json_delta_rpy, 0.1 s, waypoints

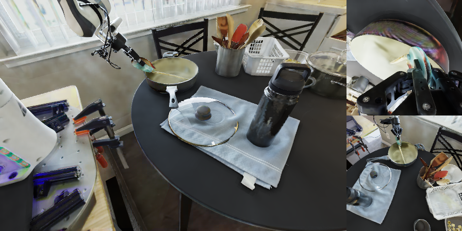R 445 358 105, 56 -35 -75, 9 93 -36, 11. Camera 210 -402 481, 33 65 -69, 87 -49 -4

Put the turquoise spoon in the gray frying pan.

{"arm": {"position": {"x": -2.5, "y": 1.2, "z": -2.2}, "rotation": {"roll": 0.6, "pitch": 0.1, "yaw": 0.5}, "grip": 0.00}}
